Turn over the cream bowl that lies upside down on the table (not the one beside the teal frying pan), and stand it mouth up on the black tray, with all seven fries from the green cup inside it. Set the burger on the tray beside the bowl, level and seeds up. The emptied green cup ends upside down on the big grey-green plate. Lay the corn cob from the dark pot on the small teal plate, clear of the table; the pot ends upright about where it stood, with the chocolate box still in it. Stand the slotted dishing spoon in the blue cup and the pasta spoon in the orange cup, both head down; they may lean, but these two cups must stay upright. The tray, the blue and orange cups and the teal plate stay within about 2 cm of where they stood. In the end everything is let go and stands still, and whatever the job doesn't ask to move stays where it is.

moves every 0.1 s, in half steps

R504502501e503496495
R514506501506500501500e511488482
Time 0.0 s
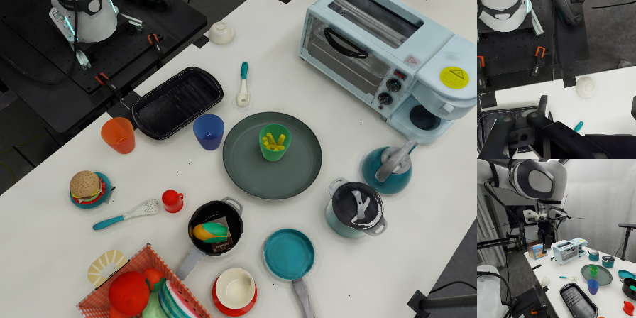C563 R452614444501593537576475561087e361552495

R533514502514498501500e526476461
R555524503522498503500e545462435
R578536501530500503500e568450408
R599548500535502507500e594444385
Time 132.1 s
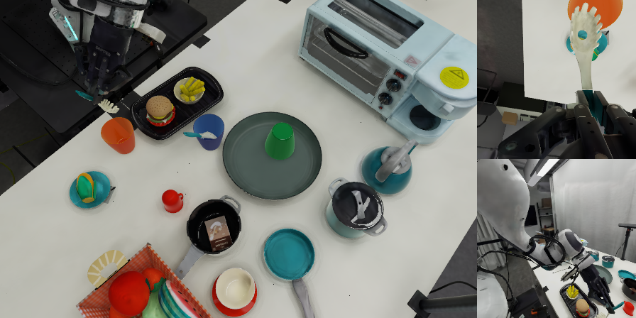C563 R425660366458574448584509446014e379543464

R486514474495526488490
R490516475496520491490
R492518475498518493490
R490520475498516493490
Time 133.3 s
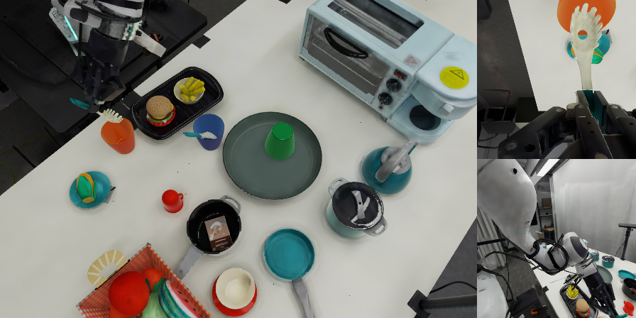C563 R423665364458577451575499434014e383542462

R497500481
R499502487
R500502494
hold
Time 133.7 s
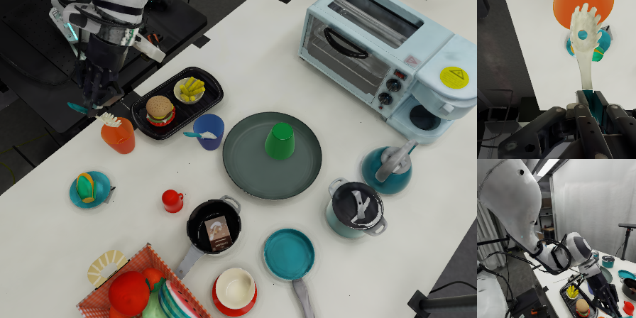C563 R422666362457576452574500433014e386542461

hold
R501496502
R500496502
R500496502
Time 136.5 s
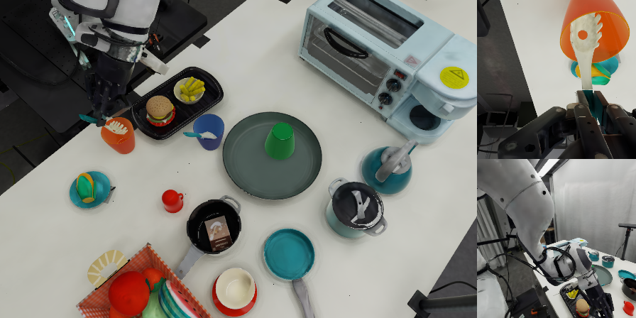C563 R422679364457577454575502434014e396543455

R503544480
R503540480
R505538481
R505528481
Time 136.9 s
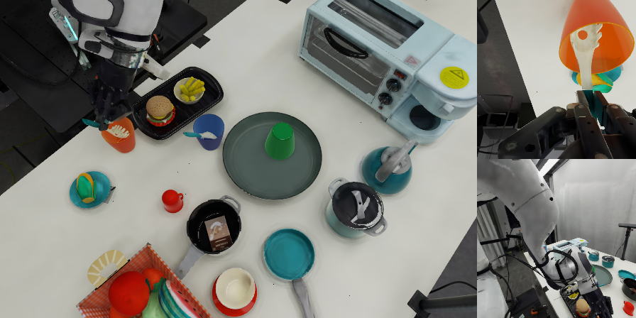C563 R422684365457577454575502433014e401544452

R505520481
R505514481
R505510481
R505510481494500499524
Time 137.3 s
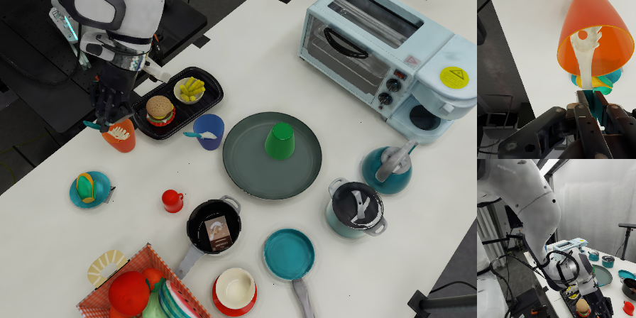C563 R422685364457577453575501433014e403544451

R504510484496500499524
R503508488498500500523
R501504494498500501514
R502500499500500500505
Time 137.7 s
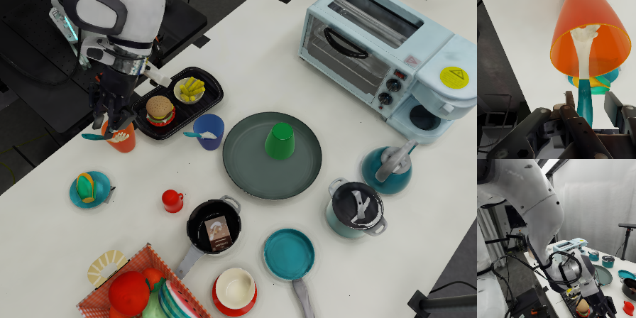C563 R422687362457576452574500433038e406545450

R502498500
R503498503
R501498504
R501498504
R501498504
R501498504
R501498504
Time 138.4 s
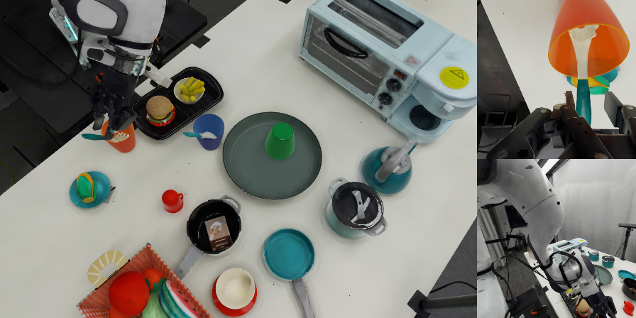C563 R423687362457576452575500433038e406545450

R511472515
R518448525
R531410543
R534382556
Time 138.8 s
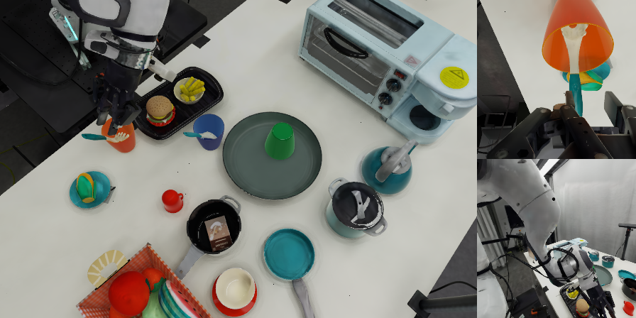C563 R427681363457577452574499433038e401544453

R524360553501500502540
R507348545501500502540
R492388533501500502540
R483430527501500502537
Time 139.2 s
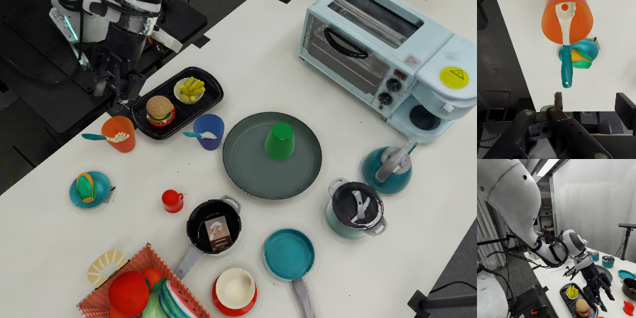C563 R431663367458577451574498433064e386542461

R480470522503500503528
R481490520503500505519
R484496517502500507510
R484496513502502507500
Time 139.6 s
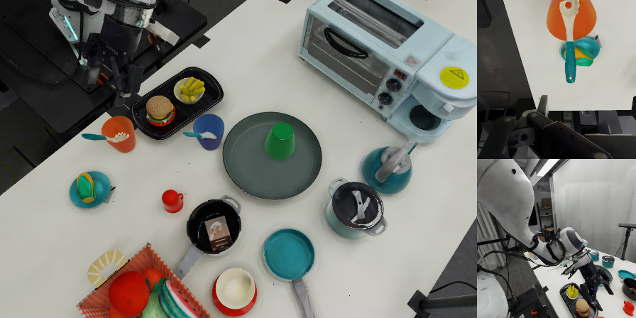C563 R430661369458577452575499434087e382542463

R487494509
R493492504
R496494501
R496496499
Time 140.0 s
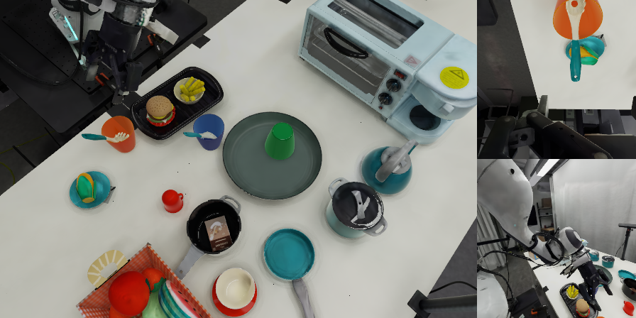C563 R429660370457576452574500433087e381542464

hold
hold
hold
hold
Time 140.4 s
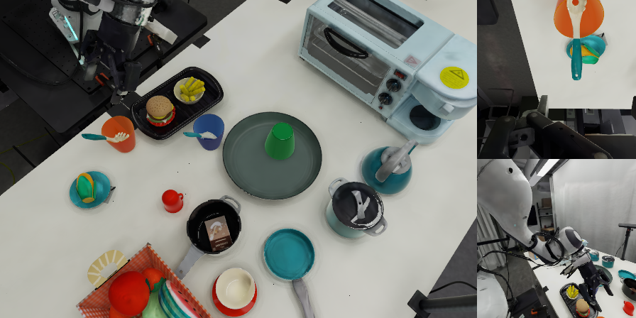C563 R429660369457576452574500433087e381542464

hold
hold
hold
hold
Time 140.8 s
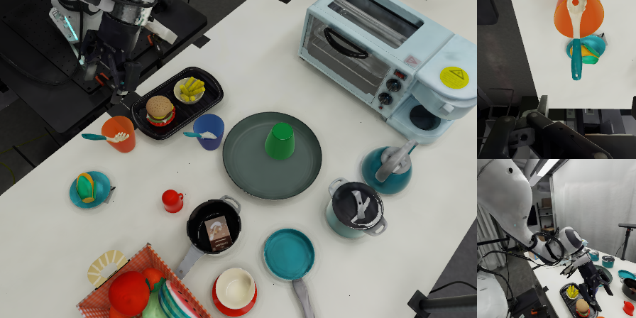C563 R429660369457576452574500433087e381542464

hold
hold
hold
hold
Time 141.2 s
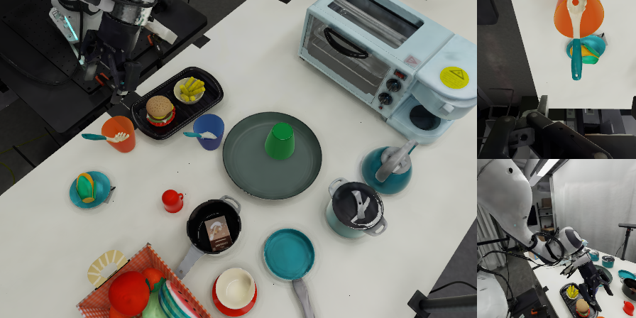C563 R429660369457576452574500433087e381542464

hold
hold
hold
hold
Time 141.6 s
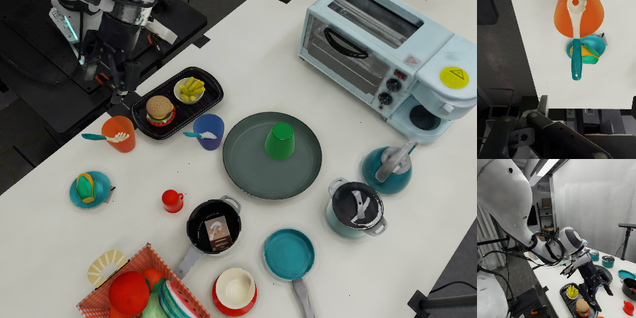C563 R429660369457576452574500433087e381542464

done
